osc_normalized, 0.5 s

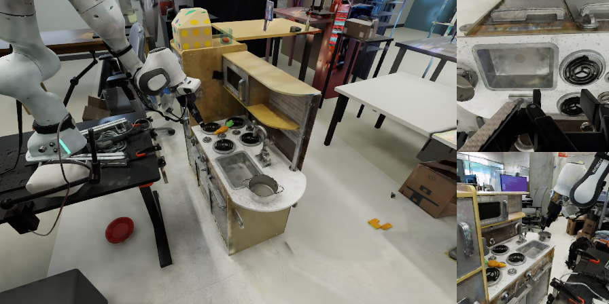R 570 -111 249, 36 -6 -93, 0 100 -6, 50. Camera 389 -976 786, 26 73 -63, 94 -34 -1

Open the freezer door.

[-0.245, 0.836, 0.254, 0.065, -0.002, 0.090, -0.13]
